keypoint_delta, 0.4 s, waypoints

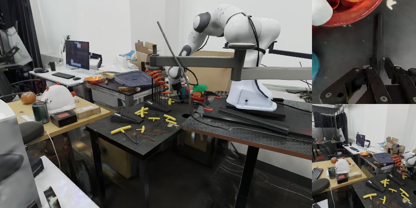R 210 577 1507, 34 94 -5, -8 -2 -100, 24. Camera 594, 0 37 93, 100 1 0

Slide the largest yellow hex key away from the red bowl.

R499503500510496506507497497
